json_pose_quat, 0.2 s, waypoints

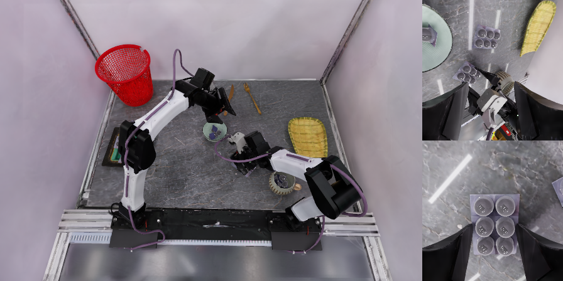R 244 -123 22, 37 43 -82, 74 -67 -1, 61. L 380 -48 184, 23 -59 -77, 16 -76 63, 62. Camera -170 -23 956, 49 4 -87, 2 -100 -4
{"right": {"position": [0.244, -0.123, 0.022], "rotation": [0.125, -0.873, -0.387, -0.270], "gripper": 0.061}, "left": {"position": [0.380, -0.048, 0.184], "rotation": [0.328, 0.934, 0.116, 0.080], "gripper": 0.062}}

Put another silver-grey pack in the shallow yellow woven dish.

{"right": {"rotation": [0.125, -0.873, -0.387, -0.269], "gripper": 0.055}, "left": {"rotation": [0.327, 0.934, 0.115, 0.081], "gripper": 0.055}}
